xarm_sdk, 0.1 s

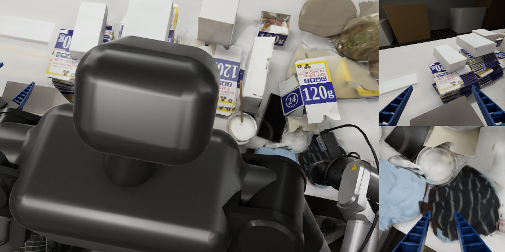R 185 -433 41, 30 16 -94, 48 -88 1, 41. L 236 422 223, 90 -35 -28, -36 -93 -1, 101. Camera -73 -101 1063, 29 5 -95, 18 -98 0
right.set_servo_cartesian([184.8, -433.1, 40.9, 179.5, -20.0, 28.6])
right.set_gripper_position(342)
left.set_servo_cartesian([236.4, 421.8, 223.0, -178.2, -73.9, -23.0])
left.set_gripper_position(850)

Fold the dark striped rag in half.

right.set_servo_cartesian([171.8, -420.8, 24.2, 179.9, -19.9, 28.5])
right.set_gripper_position(217)
